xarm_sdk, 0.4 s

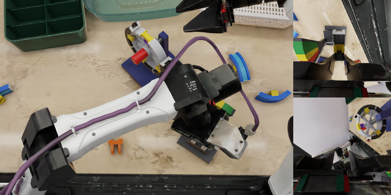R 353 -71 335, 3 94 -35, -17 -34 -93, 54. L 174 -103 136, -17 -32 -93, -84 54 -3, 30. Camera -2 -2 848, 33 1 -94, 1 -100 -1
right.set_servo_cartesian([352.7, -70.9, 335.4, -110.6, 8.4, -4.7])
right.set_gripper_position(534)
left.set_servo_cartesian([174.0, -102.6, 135.7, -178.2, -21.1, -123.2])
left.set_gripper_position(293)

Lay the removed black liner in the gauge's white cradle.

right.set_gripper_position(535)
left.set_servo_cartesian([176.3, -107.8, 119.0, -180.0, -21.7, -123.2])
left.set_gripper_position(162)
